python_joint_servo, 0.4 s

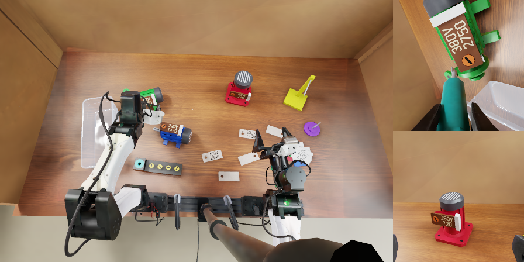R joints 0 1 2 1 -9 3, 242 -223 224, 99 15 3, 16 -99 -7, 95. L joints -2 70 44 -18 -14 99, 350 281 176, 70 22 -68, -71 17 -68, 22. Camera -37 23 930, 36 2 -93, 4 -100 -1
right.servo_j([0.006, 0.010, 0.032, 0.009, -0.161, 0.061])
right.gripper.move(0.095)
left.servo_j([-0.039, 1.220, 0.760, -0.305, -0.253, 1.735])
left.gripper.move(0.022)

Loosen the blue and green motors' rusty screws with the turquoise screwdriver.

left.servo_j([-0.041, 1.250, 0.731, -0.288, -0.260, 1.732])
left.gripper.move(0.000)
